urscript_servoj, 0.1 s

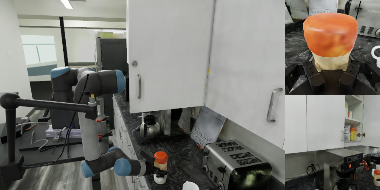R joints -240 -3 86 -171 -27 -91, 592 -323 81, 77 45 -45, 51 -86 0, 73. Camera 396 -1138 756, 11 96 -28, 99 -11 0
servoj([-4.1941, -0.0595, 1.5010, -2.9889, -0.4710, -1.5966])
rq_move(37)

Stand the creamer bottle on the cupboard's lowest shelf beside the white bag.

servoj([-4.1874, -0.0988, 1.5411, -3.0024, -0.4706, -1.5828])
rq_move(157)
